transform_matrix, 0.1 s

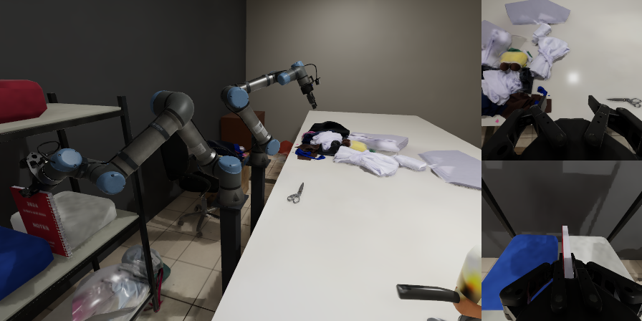R -609 -850 217, -83 3 -56, -1 100 6, 17. L 373 359 420, 48 0 -88, -2 -100 -1, 88. Camera 418 -1400 665, -29 89 -35, 95 31 0
right matrix: -0.556 -0.005 -0.831 -0.609 -0.049 0.998 0.027 -0.850 0.830 0.056 -0.555 0.217; gripper: 0.017
left matrix: 0.878 -0.025 0.479 0.373 -0.028 -1.000 0.000 0.359 0.479 -0.013 -0.878 0.420; gripper: 0.088

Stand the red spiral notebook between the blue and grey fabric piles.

right matrix: -0.555 -0.005 -0.832 -0.618 -0.047 0.999 0.025 -0.851 0.831 0.053 -0.554 0.217; gripper: 0.000
